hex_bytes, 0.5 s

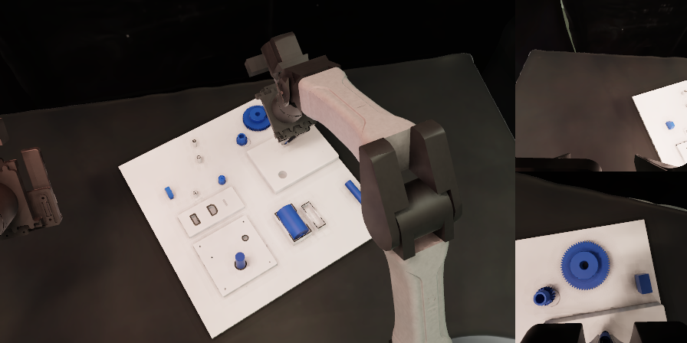R 51 772 501, -16 91 37, 92 0 39, 10. L -325 590 272, -19 66 73, 97 1 24, 72. Camera 809, 0 87 49, 100 0 0

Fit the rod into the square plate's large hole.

9077CB5E48028EE7CEFFF80080080080080080006E
